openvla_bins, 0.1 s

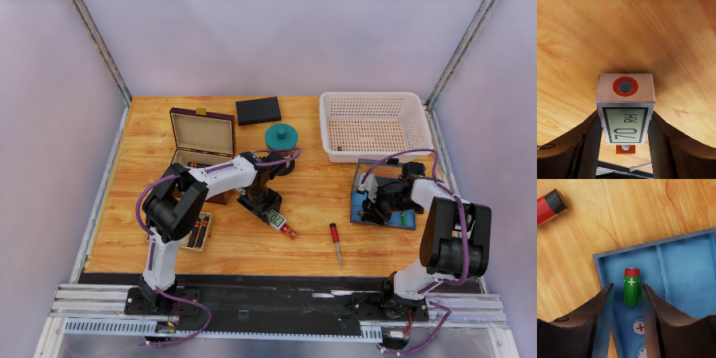R 293 105 1028, -63 19 75, 35 -79 50, 25. L 5 113 1040, 8 51 86, 64 -68 35, 40. Camera 976, -2 -50 -86

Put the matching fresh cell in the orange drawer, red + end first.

128 128 128 128 128 128 75 128 128 128 128 128 128 0
